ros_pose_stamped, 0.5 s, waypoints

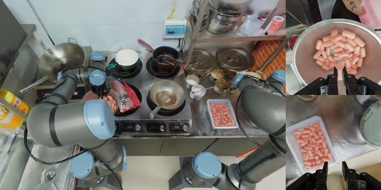R 379 -681 235, -1 0 -100, -34 -94 0, 35. L 423 283 290, -20 13 -97, -16 -98 -10, 13. Camera -148 -10 1183, 55 2 -84, 1 -100 -2
right_pose: {position: {x: 0.3787, y: -0.6805, z: 0.2350}, orientation: {x: 0.985, y: -0.175, z: -0.003, w: 0.000}}
right_gripper: {position: 0.0350}
left_pose: {position: {x: 0.4233, y: 0.2830, z: 0.2903}, orientation: {x: -0.990, y: 0.074, z: 0.106, w: 0.056}}
left_gripper: {position: 0.0130}

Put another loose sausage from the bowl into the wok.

right_pose: {position: {x: 0.3783, y: -0.6803, z: 0.2344}, orientation: {x: 0.984, y: -0.175, z: -0.004, w: -0.001}}
right_gripper: {position: 0.0347}
left_pose: {position: {x: 0.5049, y: 0.0235, z: 0.3103}, orientation: {x: -0.954, y: 0.284, z: 0.086, w: 0.030}}
left_gripper: {position: 0.0129}
